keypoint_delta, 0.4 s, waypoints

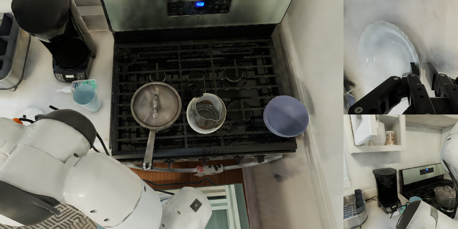R -597 914 200, 4 78 62, -3 62 -78, 19. Camera 971, 0 95 32, 100 0 0

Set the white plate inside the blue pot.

R499500510499499502497504495
